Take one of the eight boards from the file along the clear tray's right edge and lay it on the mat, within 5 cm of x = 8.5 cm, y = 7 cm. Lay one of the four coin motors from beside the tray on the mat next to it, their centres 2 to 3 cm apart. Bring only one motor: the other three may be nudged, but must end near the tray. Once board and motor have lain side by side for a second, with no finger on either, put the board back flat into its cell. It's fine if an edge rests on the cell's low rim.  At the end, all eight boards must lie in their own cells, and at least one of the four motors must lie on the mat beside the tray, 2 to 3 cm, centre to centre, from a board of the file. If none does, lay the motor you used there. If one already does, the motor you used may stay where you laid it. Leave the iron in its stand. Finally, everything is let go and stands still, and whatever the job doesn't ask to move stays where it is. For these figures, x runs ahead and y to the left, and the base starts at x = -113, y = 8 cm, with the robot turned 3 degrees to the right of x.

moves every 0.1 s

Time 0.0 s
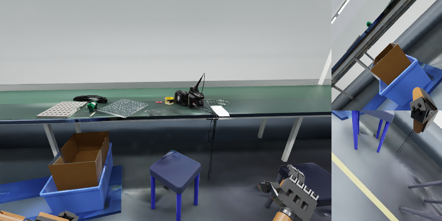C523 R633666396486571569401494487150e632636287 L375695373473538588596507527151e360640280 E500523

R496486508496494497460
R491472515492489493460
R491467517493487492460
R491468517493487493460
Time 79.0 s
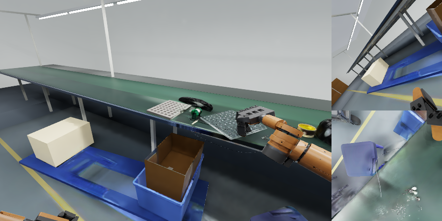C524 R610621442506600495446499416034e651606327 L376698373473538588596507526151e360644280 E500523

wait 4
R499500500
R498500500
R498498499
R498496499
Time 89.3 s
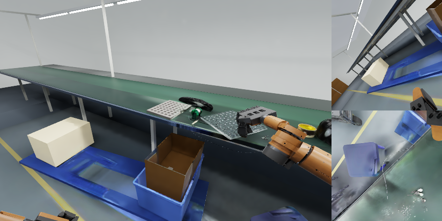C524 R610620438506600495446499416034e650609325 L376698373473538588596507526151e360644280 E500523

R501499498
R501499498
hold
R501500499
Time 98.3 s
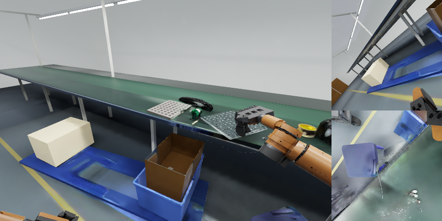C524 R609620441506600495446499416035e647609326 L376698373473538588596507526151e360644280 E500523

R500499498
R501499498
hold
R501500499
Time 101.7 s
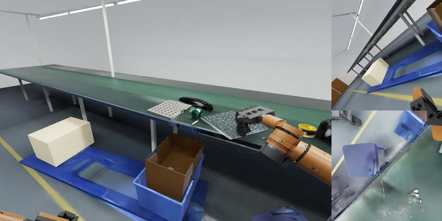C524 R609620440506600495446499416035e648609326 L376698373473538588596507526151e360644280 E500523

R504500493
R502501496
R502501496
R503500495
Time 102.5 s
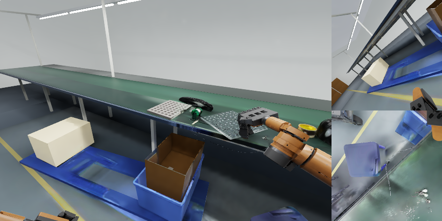C524 R611621436506600495446499416035e651611324 L376698373473538588596507526151e360644280 E500523

R502502497
R501502498
R501502498
R501502498
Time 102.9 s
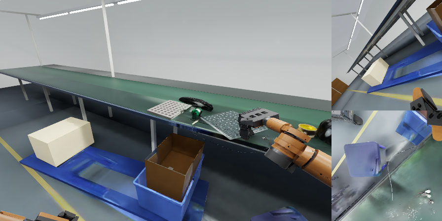C524 R611621435506600495446499416035e651611323 L376698373473538588596507526151e360644280 E500523

R501501499
R501501499
R502501498
R502501498
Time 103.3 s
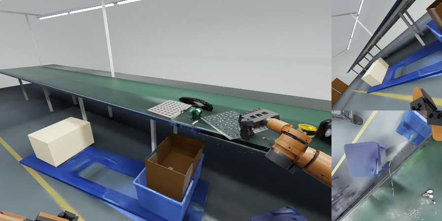C524 R611622434506600496446499416035e652612322 L376698373473538588596507526151e360644280 E500523

R501501498
R501501498
R501500498
R502500498
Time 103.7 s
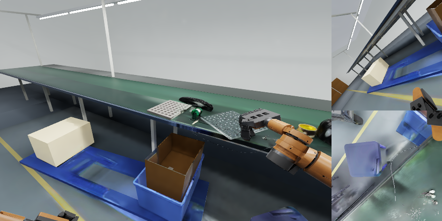C524 R612622434506600495446499416035e653612322 L376698373473538588596507526151e360644280 E500523

R502500498
R501500498
R501500498
hold
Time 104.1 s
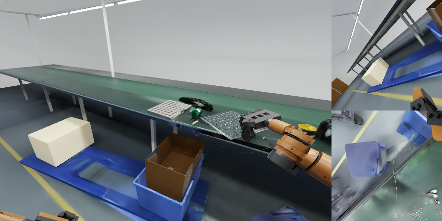C524 R612622433506600495446499416035e653612321 L376698373473538588596507526151e360644280 E500523

hold
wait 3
R501501499
R501502499
hold
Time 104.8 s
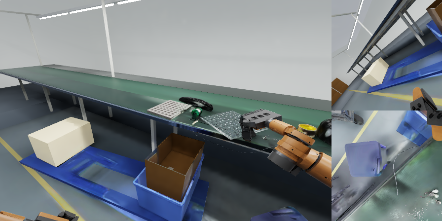C524 R613622433506600495446499416035e653613321 L376698373473538588596507526151e360644280 E500523

R501501498
R501500497
R501500498
R501500498
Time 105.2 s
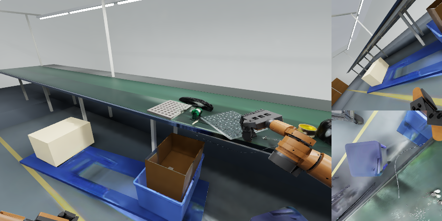C524 R613622432506600495446499416035e654613320 L376698373473538588596507526151e360644280 E500523

R501500498
R501501498
R501501498
R502500498
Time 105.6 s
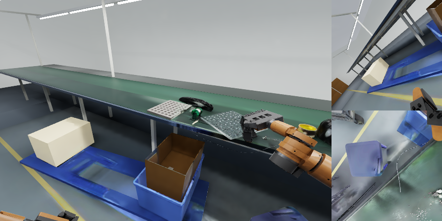C524 R613622431506600495446499416035e655613320 L376698373473538588596507526151e360644280 E500523

R502500498
R501500497
R501500497
hold
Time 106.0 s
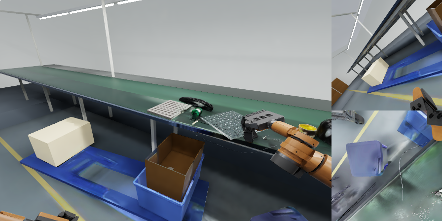C524 R614622430506600495446499416035e655613319 L376698373473538588596507526151e360644280 E500523

hold
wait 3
R499496502
R499492503
R499493503502504500495
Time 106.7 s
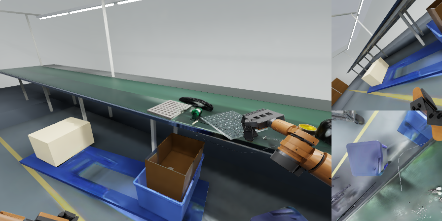C524 R614620431506600496445500417032e654613320 L376698373473538588596507526151e360644280 E500523

R500495502503509500495
R499497502504513500500
R499498504505515499500
R498499504504515499500
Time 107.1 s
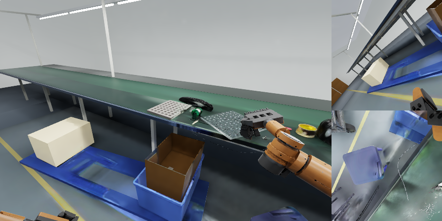C524 R614619432506600501429505430029e645615322 L376698373473538588596507526151e360644280 E500523

R498499504504514499500
R498499502503509499500
R499500502502508500500
R500500503503510500500
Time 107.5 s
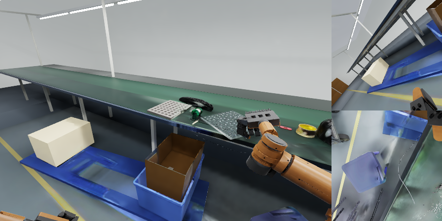C524 R614619433507600505418508444029e637615325 L376698373473538588596507526151e360644280 E500523

R499499503503509499500
R499500502502505499500
R499500502502505500500
R500500502502508500500
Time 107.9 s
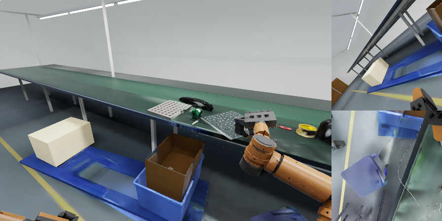C524 R615619434508599508412511453029e631614326 L376698373473538588596507526151e360644280 E500523

R500500502502507500500
R499500503502507500500
R500500502501505499500
R499500501501505499500
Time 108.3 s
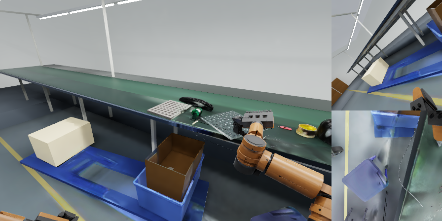C524 R615619435510599509408512462029e625612328 L376698373473538588596507526151e360644280 E500523

R500501502502507500500
R499500502503508500500
R499500502503508499500
R499500502501504499500
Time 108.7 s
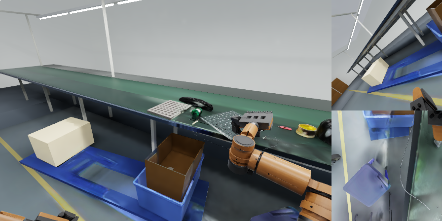C524 R615619436511599512405514473030e618609330 L376698373473538588596507526151e360644280 E500523

R500500501501504500500
R500501501502506500500
R499501502502506500500
R499500501501503500500
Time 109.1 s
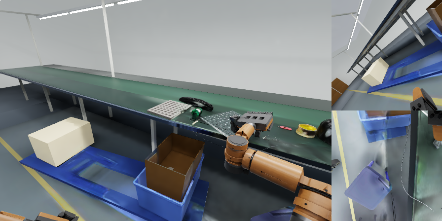C524 R615620437512598513403514481030e613607330 L376698373473538588596507526151e360644280 E500523

hold
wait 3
R500501500
R500502500
R500503500
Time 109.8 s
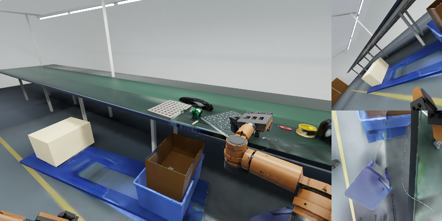C524 R615620437512598513403515481030e613607330 L376698373473538588596507526151e360644280 E500523

R500502500500499500500
R500502499
R500503499500499500500
R499502500
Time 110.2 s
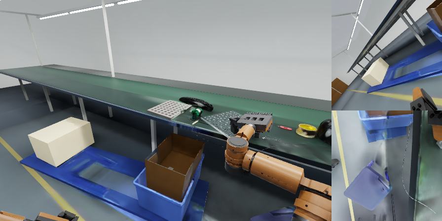C524 R615621436512598513403515480030e614607330 L376698373473538588596507526151e360644280 E500523

R500502500
hold
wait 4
R500501500
R500502500
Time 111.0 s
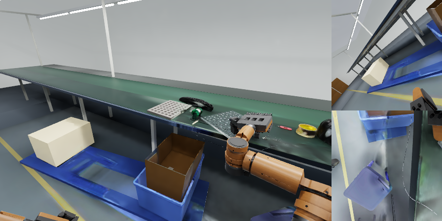C524 R615622436512598514403515480030e614608330 L376698373473538588596507526151e360644280 E500523

hold
R500502500
hold
R500501500
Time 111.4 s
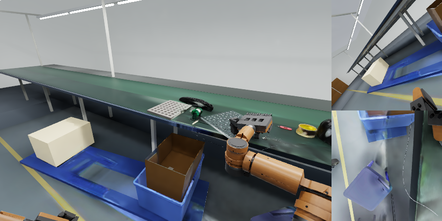C524 R615622436512598514403515480030e614608330 L376698373473538588596507526151e360644280 E500523

R500502500
R500502500
R500501500
R500501500
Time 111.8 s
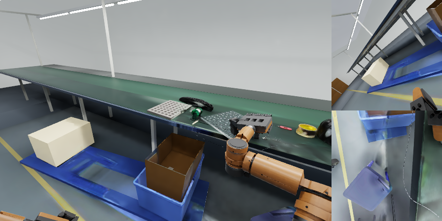C524 R615623436512598514403515480029e614608330 L376698373473538588596507526151e360644280 E500523

R500500500
hold
R499499500
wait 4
R500500500500500500491
R500501500500500500491
R500502500
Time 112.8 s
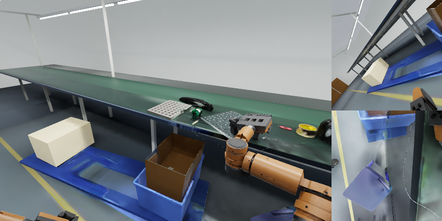C524 R614623436512598514403515480020e613608330 L376698373473538588596507526151e360644280 E500523

hold
R500502500
hold
hold
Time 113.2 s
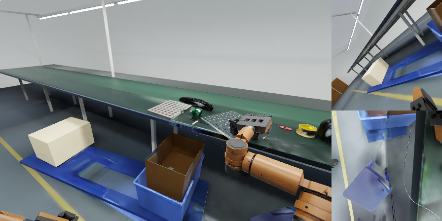C524 R614623436512598514403515480020e615609329 L376698373473538588596507526151e360644280 E500523

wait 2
R499499499500493500500
R498499498500485500500
R499501497500484500500
R499501496500484500500
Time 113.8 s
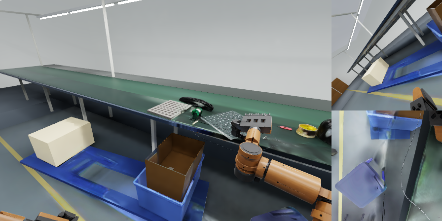C524 R613623436509598516410515460020e627615325 L376698373473538588596507526151e360644280 E500523

R499500495500486500500
R500501495500489500500
R499501497500490500500
R500501497500491500500
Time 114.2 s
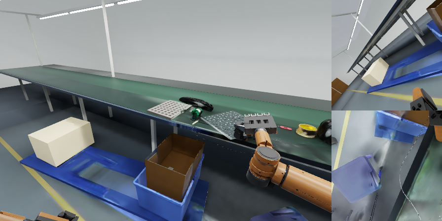C524 R612623434506598517418515444020e639618321 L376698373473538588596507526151e360644280 E500523

R500501497500492500500
R500500497500493500500
R499500497500493500500
R500501498500495500500
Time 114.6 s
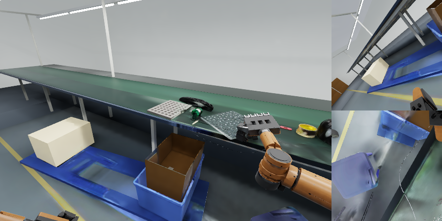C524 R611623433504598518425515436020e646619318 L376698373473538588596507526151e360644280 E500523

R500501499500496500500
R499500498500495500500
R499500498500494500500
R500501498500494500500
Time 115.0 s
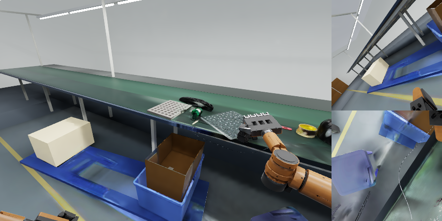C524 R611623432503598518430515430020e651619316 L376698373473538588596507526151e360644280 E500523

R500501498500494500500
R500500499500496500500
R500500499500495500500
R499500498500493500500
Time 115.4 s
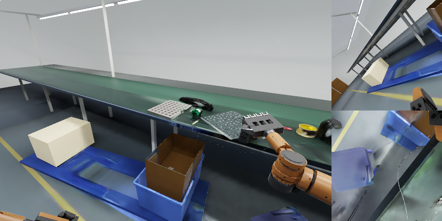C524 R610623432501598518437515424020e656618314 L376698373473538588596507526151e360644280 E500523

R500501498499493500500
R500501498499493500500
R500500499500495500500
hold
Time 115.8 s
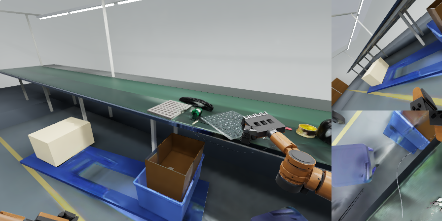C524 R610623431500598518444514419020e660617312 L376698373473538588596507526151e360644280 E500523

hold
hold
hold
R501497500
R501493500
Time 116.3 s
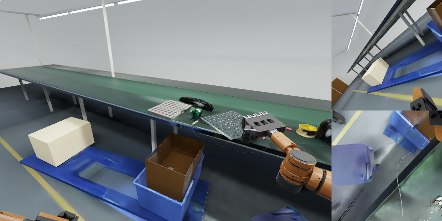C524 R610622431500598518444514419020e660616312 L376698373473538588596507526151e360644280 E500523

R500493501499505501511
R500495502498509501511
R498497502498509501500
R498498502499509501500
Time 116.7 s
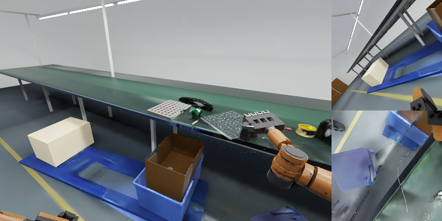C524 R611621432501599515433512426031e654616316 L376698373473538588596507526151e360644280 E500523

R498498502499509501500
R499499502498508501500
R499499502498508502500
R499499502498510502500
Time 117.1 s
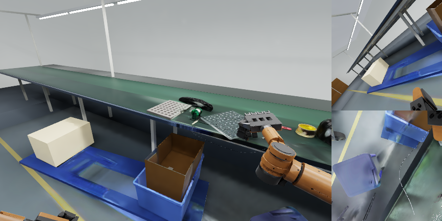C524 R611620432501599512423508436031e645616321 L376698373473538588596507526151e360644280 E500523

R499499502498510501500
R498499502499507500500
R498500502499506501500
R500501502498507501500
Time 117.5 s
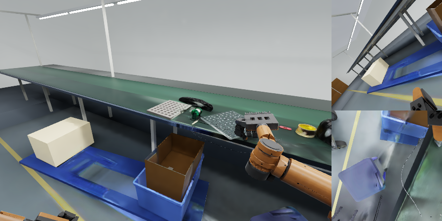C524 R611621433501600510416506446031e637615324 L376698373473538588596507526151e360644280 E500523

R500500502498506501500
hold
hold
hold
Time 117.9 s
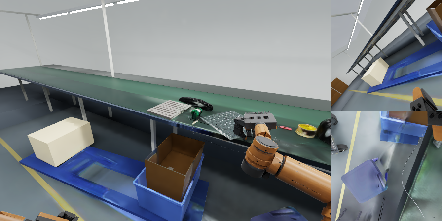C524 R611621433501600508414505449031e634614326 L376698373473538588596507526151e360644280 E500523

hold
R499501499
R499502499500501500500
R499502499500502499500
R499502499500502500500
hold
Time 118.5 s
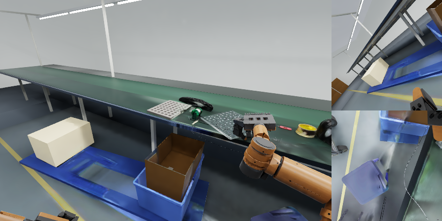C524 R611621433501600508413505451031e633614326 L376698373473538588596507526151e360644280 E500523

R500501500
R500501500
R500501500
R500502500
hold
R500502500
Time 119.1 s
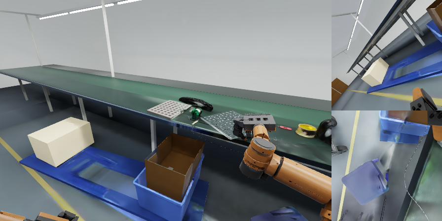C524 R611622433501600508413505451031e633614326 L376698373473538588596507526151e360644280 E500523

hold
R500501500
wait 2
R500499500
R500498500
hold
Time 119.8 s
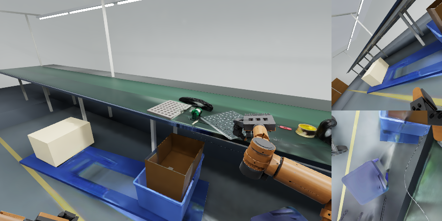C524 R611622433501600508413505451031e633614326 L376698373473538588596507526151e360644280 E500523

hold
hold
R501501500500500500490
R501502500500500500490
R500502500
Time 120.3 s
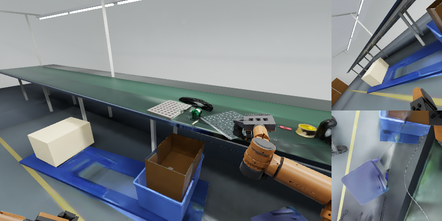C524 R611622433501600508413505451021e633614325 L376698373473538588596507526151e360644280 E500523

hold
R500502500
hold
hold
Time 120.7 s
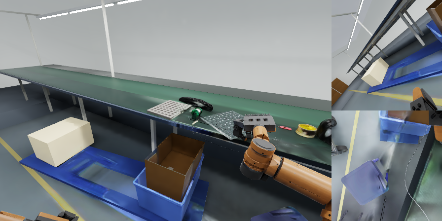C524 R611623433501600508413505451021e633615325 L376698373473538588596507526151e360644280 E500523

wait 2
R500501500
R500502500
R499502499500494500500
R498501499500489500500
R501501499500492500500
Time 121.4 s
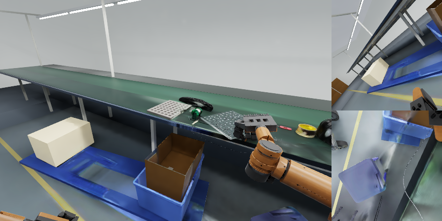C524 R610623433500600509418505443021e639616323 L376698373473538588596507526151e360644280 E500523

R501501498500492500500
R500501498500490500500
R500500499500491500500
R501500499500491500500
